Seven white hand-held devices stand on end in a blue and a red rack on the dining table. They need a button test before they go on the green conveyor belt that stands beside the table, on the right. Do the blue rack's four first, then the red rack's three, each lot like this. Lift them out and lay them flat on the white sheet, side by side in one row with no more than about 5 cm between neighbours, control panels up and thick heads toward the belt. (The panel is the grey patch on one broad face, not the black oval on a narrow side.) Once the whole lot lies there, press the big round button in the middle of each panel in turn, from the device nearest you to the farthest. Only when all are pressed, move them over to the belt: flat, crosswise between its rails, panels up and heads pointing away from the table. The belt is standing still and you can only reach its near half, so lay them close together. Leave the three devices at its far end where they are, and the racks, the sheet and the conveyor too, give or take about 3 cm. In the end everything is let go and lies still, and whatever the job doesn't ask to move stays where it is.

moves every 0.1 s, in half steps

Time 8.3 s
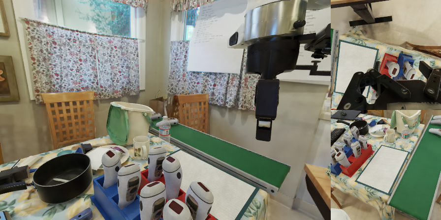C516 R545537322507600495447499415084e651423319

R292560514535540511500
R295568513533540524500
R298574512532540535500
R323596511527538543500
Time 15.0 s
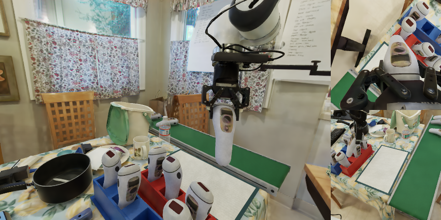C516 R549545367495594465401500513069e640425333

R646624578456560515490
R620636574458560521490
R597644569458562523490
R556646552458560528490
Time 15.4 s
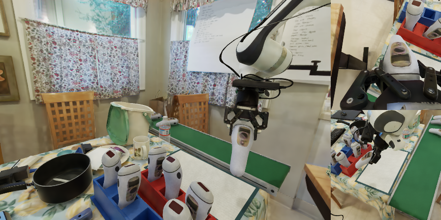C516 R569565376474581448410499543069e637428342

R527648539459558531490
R502650526464550531490
R491648518467540528490
R484636519477528522490
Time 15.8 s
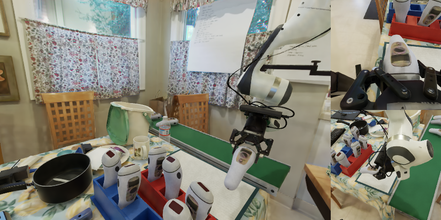C516 R574586378451566443423498564069e625439358

R478624520485518517490
R475594521492510511490
R475566518495506509490
R475532518498506508490
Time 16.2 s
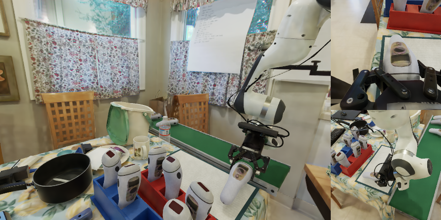C516 R574602378447562442426499567069e617451368

R477508518501506507490
R482496518501506507490
R485490515501506507490
R488490514501506507490
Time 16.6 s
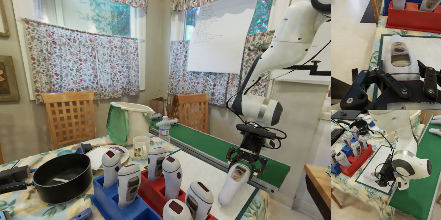C516 R572603379447562442426499567069e616453370

R489492512499506506490
R490492511499506506490
R495494506
R496496503
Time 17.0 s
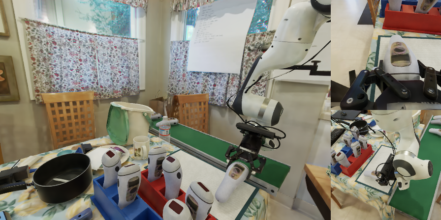C516 R571602380444560443427497569069e617453371

hold
hold
hold
hold
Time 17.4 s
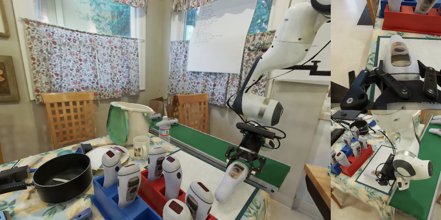C516 R571602380443560443428497569069e617453371

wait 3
R502512501
R502522501
R503532504
R503540504
R505550507
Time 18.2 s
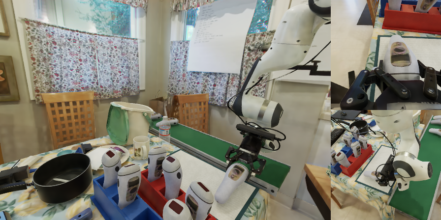C516 R571604380443559443428497569069e616455372

R505556512
R507558513
R506560514
R504550513
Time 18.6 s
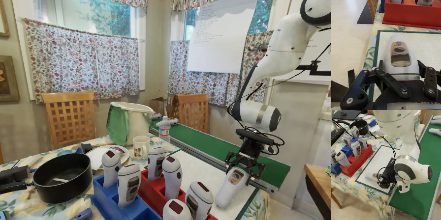C516 R572610381443559443428497569069e615459375

R502542510
R499536506
R498530504
R498526504
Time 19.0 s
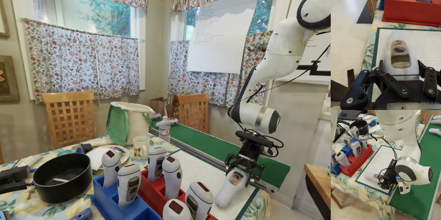C516 R572612382443559443428497569069e614461376

R497522501
R497522501501500498515
R497520501501500498515
R500516500501500498515
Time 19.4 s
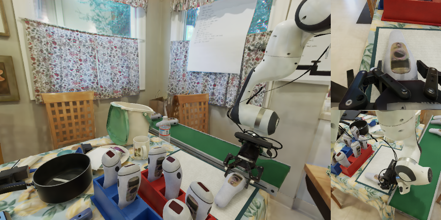C516 R571613382443559443428497569079e614463377

R504512502502500496509
R507504504
R506498505
R505494503
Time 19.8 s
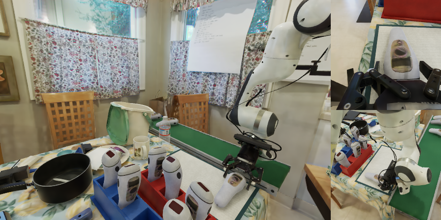C516 R571615382444560443428497569084e613464377

R504494502
R504494502
R503494499
R503492499
R503492499
R517480511
R530468520
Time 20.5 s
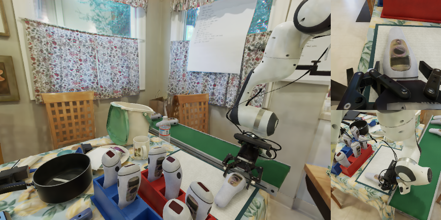C516 R572615383443561444428496569084e614463377

R530458516
R524450506
R515430492
R508412484494496499500
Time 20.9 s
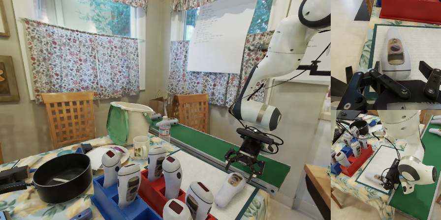C516 R574609387442561446429495570084e616459375

R500410475497494501500
R494414468501492503500
R483428451509482509500
R472442436516474513500
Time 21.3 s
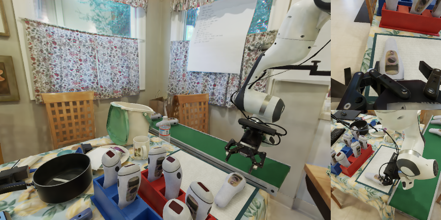C516 R572598385441561446427489567084e620450370

R457450421532460521500
R448452414544452528500
R439450410554444535500
R434446409558440539500
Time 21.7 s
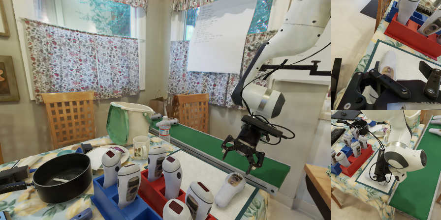C516 R564592375445564446417466544084e620443362

R434444409561436543500
R435442412563436544500
R436442415563434544500
R438444416561432543500
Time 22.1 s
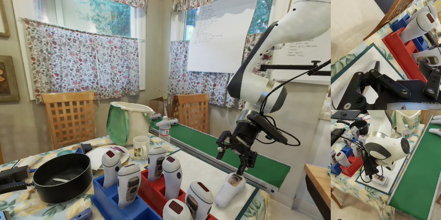C516 R553584363448568448420440501084e622437351

R438444416562430541500
R436446415560430540500
R436446415560428540500
R436446415557428541500
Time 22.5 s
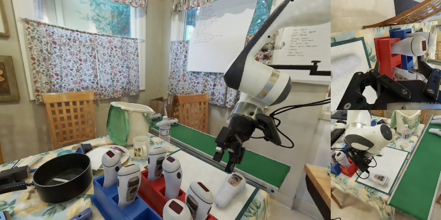C516 R542577351452573452442432456084e624432341

R435448417557426541500
R434448418556426540500
R432448419557424539500
R429448420555422538500
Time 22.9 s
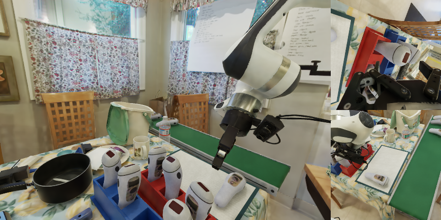C516 R533569340454577456478442422084e627429334

R426448421556420536500
R428452422554418535500
R434458432553418532500
R439464439553418532500
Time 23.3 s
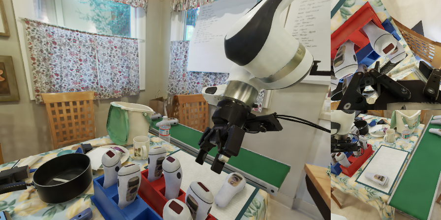C516 R523562329457581459520465409084e628428329

R449486451546426529500
R457506457539434525500
R466540466531446518500
R466572473525458513500
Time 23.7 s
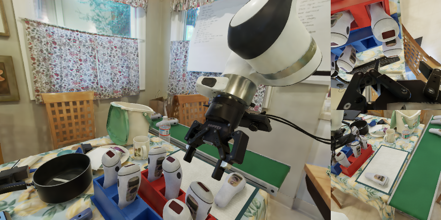C516 R519560323458583463551487415084e626429327

R470578480517472507500
R470574480507482504500
R471552483504490502500
R473532486501494503500
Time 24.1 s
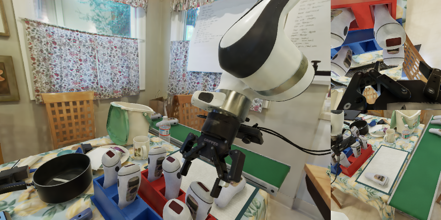C516 R518569322461584463558492419084e619432329

R475516487
R480508487
R482506486
R482508486
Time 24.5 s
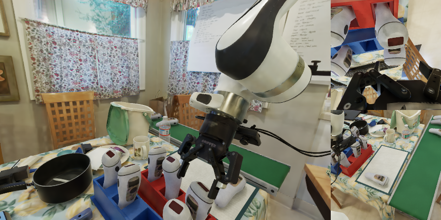C516 R516569322460584463558492419084e618433329

R486510488
R489510492
R493508496
R497504501
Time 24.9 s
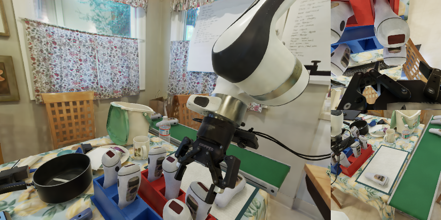C516 R515571320460584463559492420084e616434329

hold
R502496501
R502496501
R504496502
R504496502
R504496502
R504496502
R504496502
R504496502
R504496502
R504496502
R504496502
R504498502
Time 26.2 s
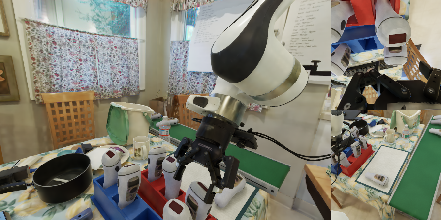C516 R514571321460584463559493420084e616434329

R504498500
R504500500
R505500498
R505500498
R503500499
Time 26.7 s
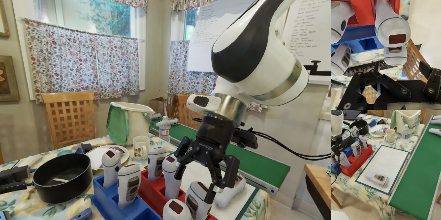C516 R515571321460584463559493420084e616434329

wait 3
R495512497497500501500
R488526494496500503500
R477548484
R466570475
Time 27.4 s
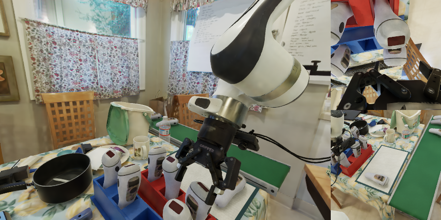C516 R515572320459583462559492419084e615435330

R456580468
R447584468
R449574473
R453562478
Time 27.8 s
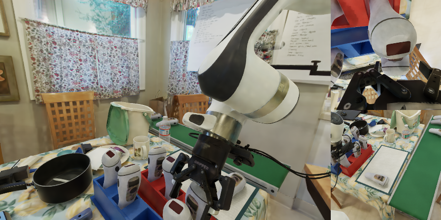C516 R512581316460583461559491420084e608440331

R462544487
R469530491
R475520496
R478516495
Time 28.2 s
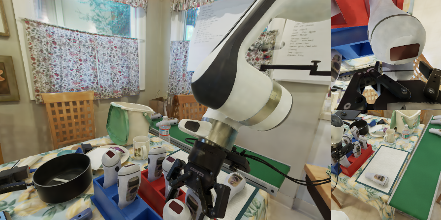C516 R510583315460583461559491420084e604442332

R480516494503500504460
R482516495503500504460
R485516494501500503460
R490514497500500500460
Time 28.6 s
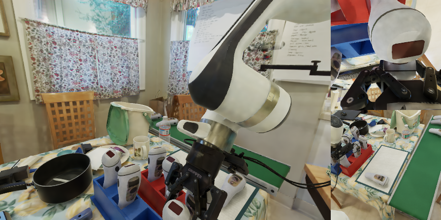C516 R508584315458582461559492420068e603443332

R494512499500500500460
R496514503500500500460
R498514504500500500460
R498514504
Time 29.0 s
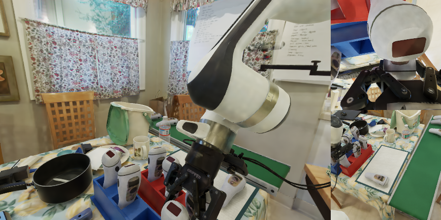C516 R507584314458582461559492420068e603443332

R500514504
R500514504
R500514504
R500502504
R500490504
R500454504
R500420504
R500372504
